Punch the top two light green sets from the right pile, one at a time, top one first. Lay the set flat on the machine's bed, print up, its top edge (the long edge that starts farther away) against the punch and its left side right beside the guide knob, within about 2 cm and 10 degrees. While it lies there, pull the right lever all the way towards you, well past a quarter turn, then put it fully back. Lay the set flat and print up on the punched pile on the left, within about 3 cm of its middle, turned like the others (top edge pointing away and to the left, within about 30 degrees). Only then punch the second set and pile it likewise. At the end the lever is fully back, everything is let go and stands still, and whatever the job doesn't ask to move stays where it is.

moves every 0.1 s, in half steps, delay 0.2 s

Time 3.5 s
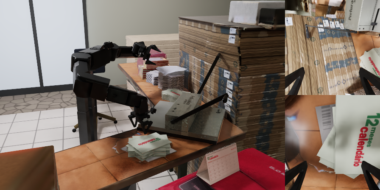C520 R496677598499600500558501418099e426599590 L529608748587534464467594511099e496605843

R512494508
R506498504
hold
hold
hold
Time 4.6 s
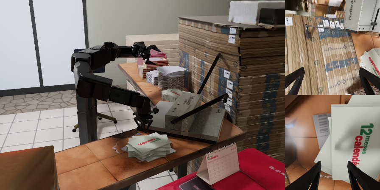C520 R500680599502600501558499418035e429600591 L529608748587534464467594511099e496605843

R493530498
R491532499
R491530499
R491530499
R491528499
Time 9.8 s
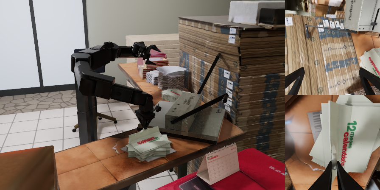C520 R503672594500600500558501419008e432597592 L529608748587534464467594511099e496605843

hold
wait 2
R500480496500500500506
R502458495
R507434489
R508424486
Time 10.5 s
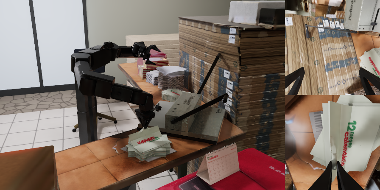C520 R503669594499600501558501419009e431595592 L529608748587534464467594511099e496605843

R508420486e498444507
R509416490e502436510
R512434510494492500500
R521462539496482501500
R521492563498476505500
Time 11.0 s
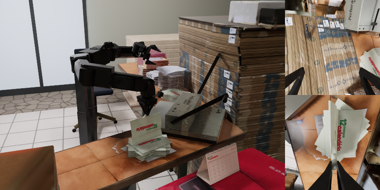C520 R507647593503600501559499419009e432584594 L529608748587534464467594511099e496605843

R523502575499474503500e541466525
R523500579499474503500e543458529
R509496548495482504500
R510506550499482503500
R511512558500480504500
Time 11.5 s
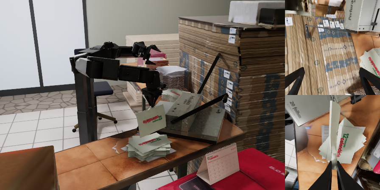C520 R514643608502600500572499431008e440577599 L529608748587534464467594511099e496605843

R518510579500474504500e546476532
R512510562500480504500e536474529
R509504548495482504500
R515504552499480503500
R519508570499476503500
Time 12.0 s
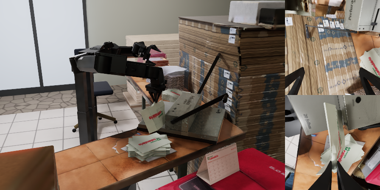C520 R519643621502600501582499442008e448574605 L529608748587534464467594511099e496605843

R516510556499482503500
R516510549499484503500
R519510553499482503500
R528512571499476503500
R521514550501484502500
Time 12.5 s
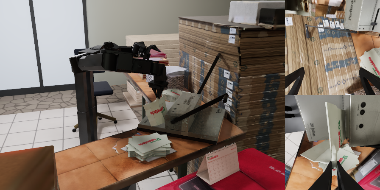C520 R524642635501600500590499456008e456572611 L529608748587534464467594511099e496605843

R522514541e533496533
R527514543e538496539
R533514556
R523508545
R525510538
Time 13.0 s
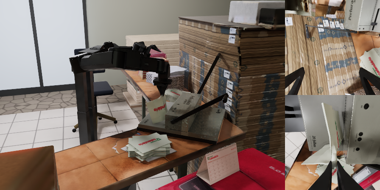C520 R532643650501600502593500463008e466571620 L529608748587534464467594511099e496605843

R530510540
R540512556
R524518549
R526520542
R532516541
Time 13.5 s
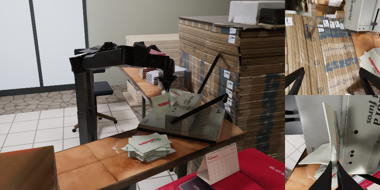C520 R540642662501600500594499465008e474571631 L529608748587534464467594511099e496605843

R542514557
R528514547
R527514539
R529514532e528512552
R531516538e528514558
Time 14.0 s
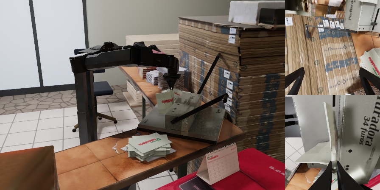C520 R547643673501600500593499464008e482574643 L529608748587534464467594511099e496605843

R523516534
R518514519
R515518507
R512518508
R509518512
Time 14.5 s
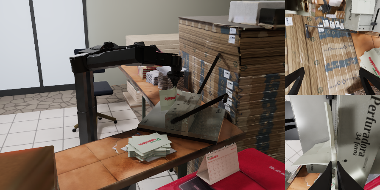C520 R554643681501600501593499463008e486575653 L529608748587534464467594511099e496605843

R506518511
R505518509
R505516509
R506516511
R503516508
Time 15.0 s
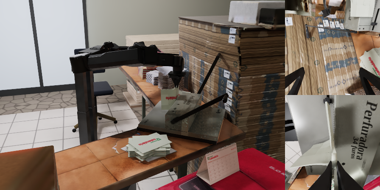C520 R556643684501600501593499463008e488577657 L529608748587534464467594511099e496605843

R499516503
R497514499
R497514497
R497514499
R496512500
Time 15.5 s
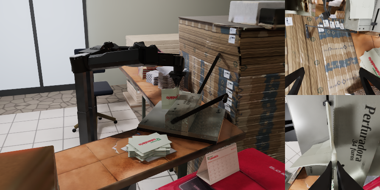C520 R557644685501600501593499463008e489578659 L529608748587534464467594511099e496605843

R497506499
hold
hold
R508518499
R519536499
R495546510
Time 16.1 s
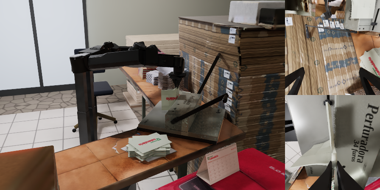C520 R557645685500600501593500464008e489579659 L529608748587534464467594511099e496605843

R464544518
R438542516497494503500
R435552503495494504500
R441556502496496506500e490518450
R437562504496496508500e493528451
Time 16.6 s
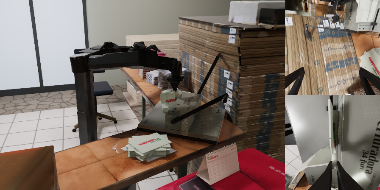C520 R553655692503600502592498462008e489581656 L529608748587534464467594511099e496605843

R439560514506498504500
R440552511
R438550512
R438558510
R438560506e494544466
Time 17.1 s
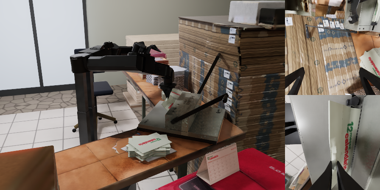C520 R540667696502600501593498462008e488586649 L529608748587534464467594511099e496605843

R461536497e495536468
R468526501506502504500
R477520500
R474520499
R475520496
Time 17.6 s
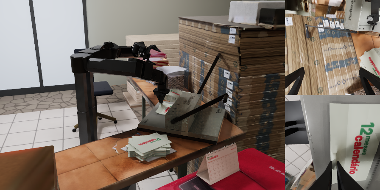C520 R531677698501600500593499463008e488592646 L529608748587534464467594511099e496605843

R478522493
R486518490
R485520488e495524481
R485520488e495526481
R486514492
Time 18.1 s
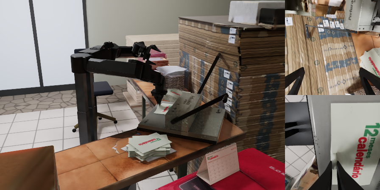C520 R528681700501600500593499464008e487594645 L529608748587534464467594511099e496605843

R490508491
R493508492
R492508490
R491508488
R495504487
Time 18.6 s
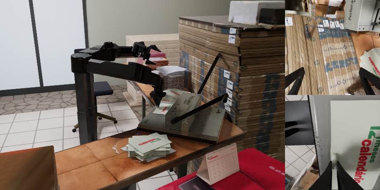C520 R526684700500600500593500463008e487597644 L529608748587534464467594511099e496605843

R495504487
R497504486
R495504487
R498504490
R499502496
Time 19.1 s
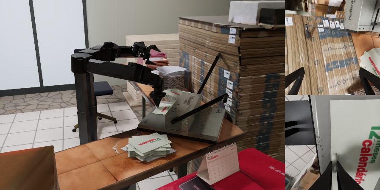C520 R526684700500600500593500463008e487598643 L529608748587534464467594511099e496605843

hold
hold
R499504498500500500514
R499506498500500500512
R500506500500500500507
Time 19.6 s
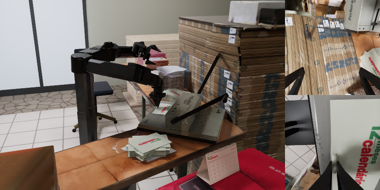C520 R526684699500600500593500463012e487598643 L529608748587534464467594511099e496605843

hold
hold
hold
R502500499500500500481
R502500499500500500481
